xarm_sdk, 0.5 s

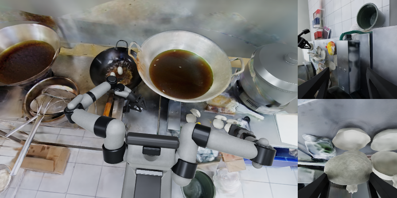R 287 -549 96, 56 -17 -81, 28 96 -1, 48. L 310 69 229, -37 -68 -63, 6 67 -74, 52. Camera -177 2 1185, 51 3 -86, 9 -100 1
right.set_servo_cartesian([286.7, -548.6, 95.9, -179.5, 36.2, 163.8])
right.set_gripper_position(458)
left.set_servo_cartesian([309.8, 69.0, 229.4, -130.5, -12.0, 161.3])
left.set_gripper_position(488)

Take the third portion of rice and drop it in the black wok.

right.set_servo_cartesian([286.8, -520.5, 102.7, -183.2, 37.6, 163.9])
right.set_gripper_position(441)
left.set_servo_cartesian([309.8, 68.9, 229.5, -130.4, -12.0, 161.3])
